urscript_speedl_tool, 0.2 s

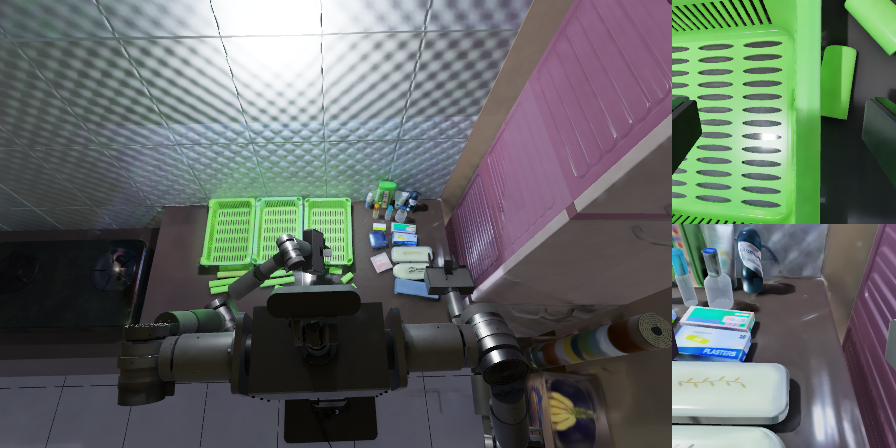R 382 1257 521, 0 35 94, 100 -2 1, 80. L -34 1322 544, 43 89 19, 2 20 -98, 61. Camera 1419, 0 89 46, 100 0 0

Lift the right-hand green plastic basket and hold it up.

speedl(in_tool([0.000, 0.000, 0.000, 0.00, 0.00, 0.00]), a=5) # right
rq_move(0) # right
speedl(in_tool([-0.005, 0.023, 0.051, 0.00, 0.03, -0.02]), a=5) # left
rq_move(124) # left
